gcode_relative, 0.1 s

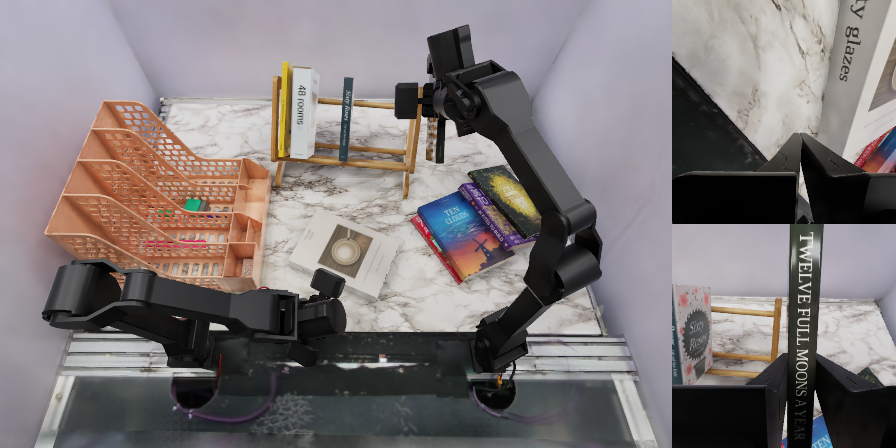R 414 -182 332, 76 -8 -65, -4 -100 8, 13. L 76 23 55, 39 -44 -81, 77 -32 55, 0. Camera -169 17 853, 50 0 -87, 1 -100 1

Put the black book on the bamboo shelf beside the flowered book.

T1 G91 G1 X1.4 Y-1.4 Z-0.8 A-0.1 B-0.1 C-0.1 S0.0
